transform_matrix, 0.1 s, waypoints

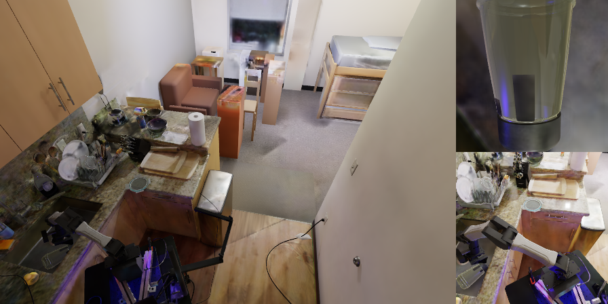R 347 358 -44, -20 27 -94, 94 32 -11, 73. Camera -786 -352 1499, 67 -29 -68, -40 -92 0
matrix: -0.272 0.941 -0.200 0.347 0.908 0.320 0.270 0.358 0.318 -0.108 -0.942 -0.044; gripper: 0.073

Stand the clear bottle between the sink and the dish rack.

matrix: -0.258 0.944 -0.204 0.338 0.916 0.306 0.260 0.360 0.308 -0.120 -0.944 -0.080; gripper: 0.074
